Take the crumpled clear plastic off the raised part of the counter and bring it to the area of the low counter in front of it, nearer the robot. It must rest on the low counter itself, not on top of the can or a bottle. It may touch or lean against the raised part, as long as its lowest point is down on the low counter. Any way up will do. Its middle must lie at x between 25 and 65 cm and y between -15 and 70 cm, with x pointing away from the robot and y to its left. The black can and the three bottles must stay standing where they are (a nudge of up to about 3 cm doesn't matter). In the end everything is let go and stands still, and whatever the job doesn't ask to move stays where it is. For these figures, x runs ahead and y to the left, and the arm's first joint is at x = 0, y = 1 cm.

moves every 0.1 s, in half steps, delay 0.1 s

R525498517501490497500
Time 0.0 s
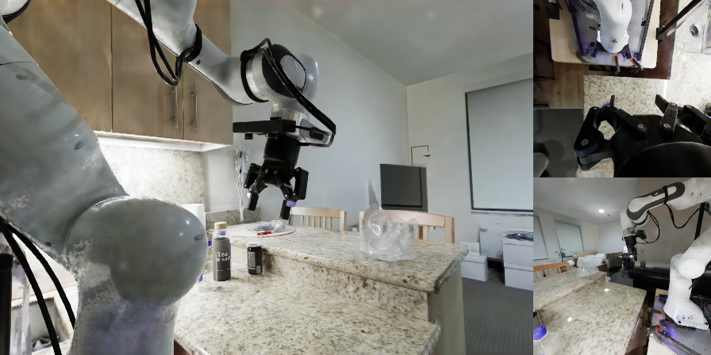C498 R497518378473596491427486567088e434440299

R549496534504482494500
R574494551505474490500
R565494543502478493500
R573494547502476493500
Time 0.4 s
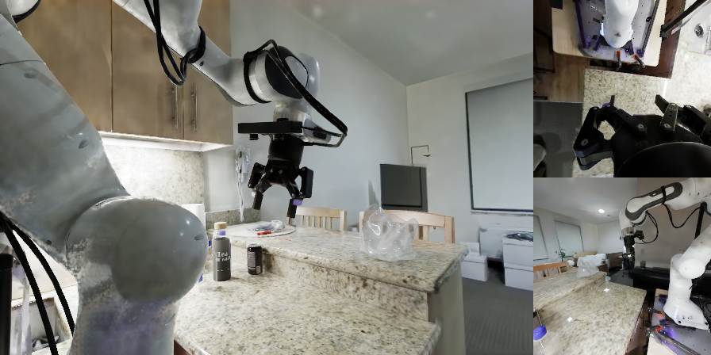C498 R503518382477597492421486560088e437438302

R582494550503472491500
R593492557504470488500
R577492548503474491500
R581490551502474493500
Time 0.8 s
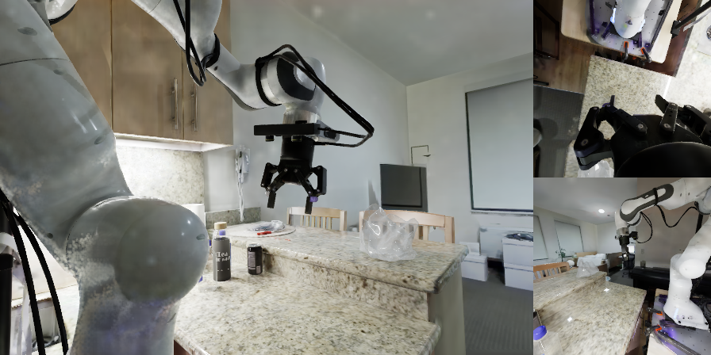C498 R512518389482598492414489550088e443436308

R586490555503472491500
R594490561504468488500
R579492552503474491500
R581494551503474491500
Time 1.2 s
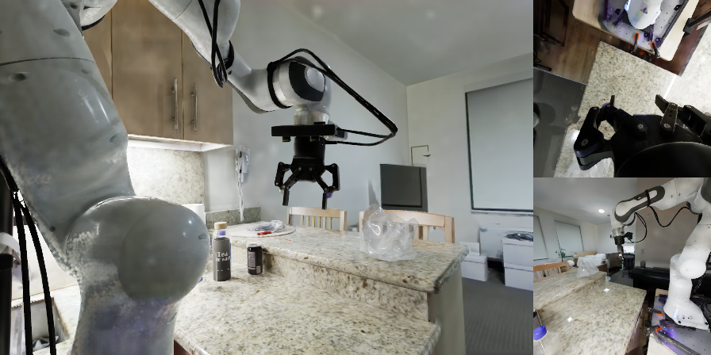C498 R522517396488599492408492538088e449434315

R586492553503472491500
R594492559504468488500
R581492551503474491500
R581494553503474491500
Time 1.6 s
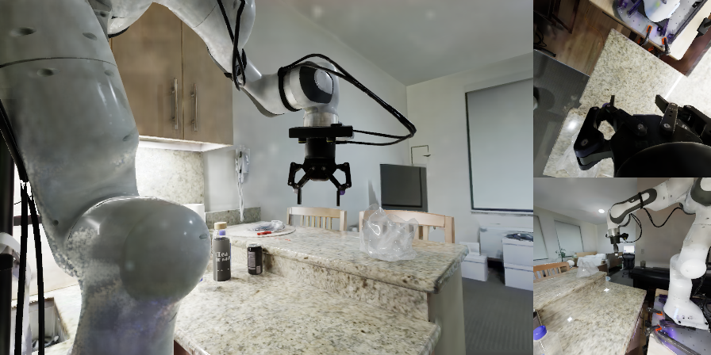C498 R532517402493600494404495526088e455434321

R586494555502472489500
R594492561504468488500
R581492551503474491500
R583494552503474491500
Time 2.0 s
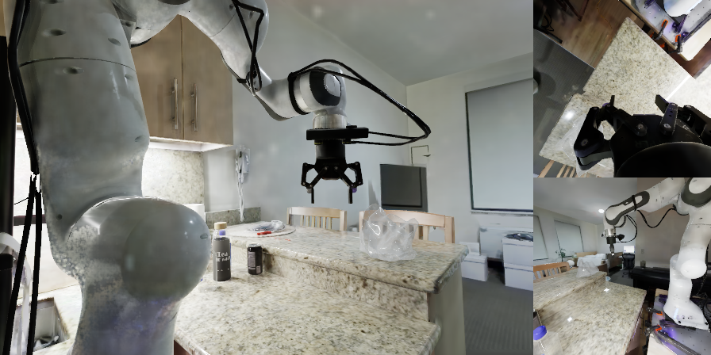C498 R542516409498600495401498514088e460434327

R588494555502472489500
R595492563504468486500
R581494551502474489500
R582494555502474489500
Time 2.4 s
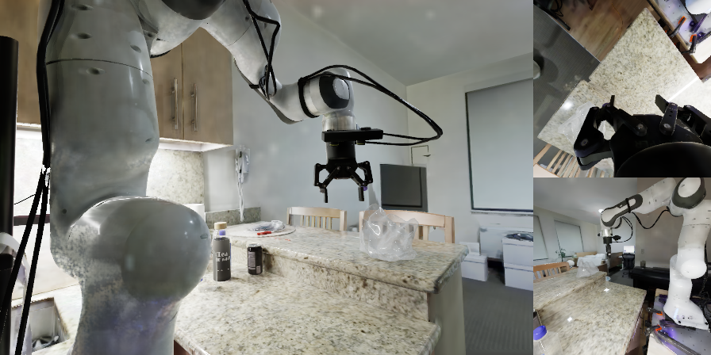C498 R552516416502600498400502501088e466435334

R587494557504472488500
R597492562506468485500
R582494550504474488500
R583496552502474489500
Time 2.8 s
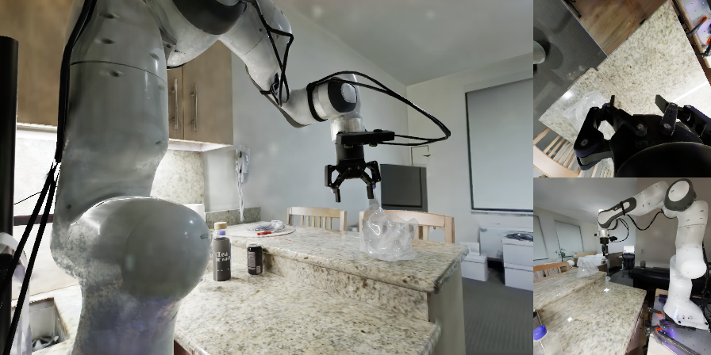C498 R561516422507600501401507490088e470437339

R586496555504472488500
R597494562506468487500
R583496552505474490500
R586498553505474490500
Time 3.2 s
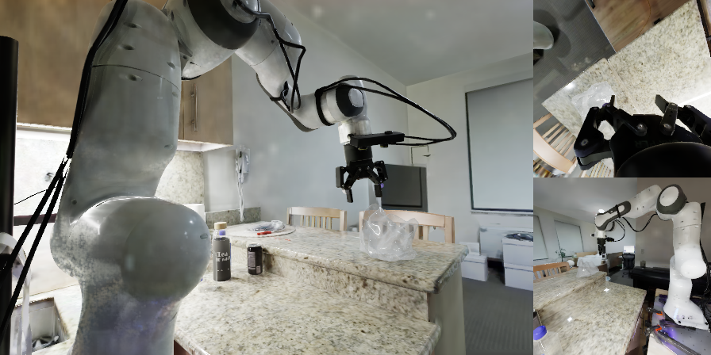C498 R571516429512599503403512477088e475439345

R588498559508474491500
R595496567509470490500
R581496557508476493500
R583498558508474491500
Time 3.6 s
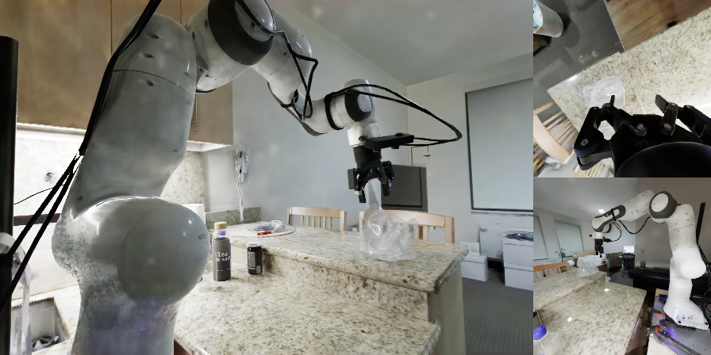C498 R581517435516599507408517465088e481443350

R585498564509472490500
R591498570511470490500
R577498560510476492500
R577500560510476492500
